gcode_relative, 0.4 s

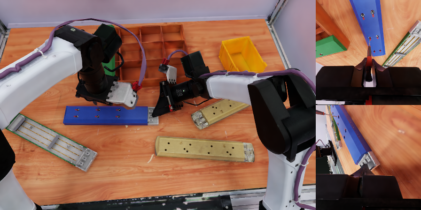R 332 -9 23, -3 84 -55, 46 -47 -75, 0. L 337 179 114, 5 2 -100, -96 27 -4, 13. Camera 7 -1 697, 46 -2 -89, -1 -100 2

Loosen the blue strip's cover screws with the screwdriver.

T2 G91 G1 X-0.7 Y0.8 Z-1.2 A-0.1 B-0.1 C0.0 S0.0
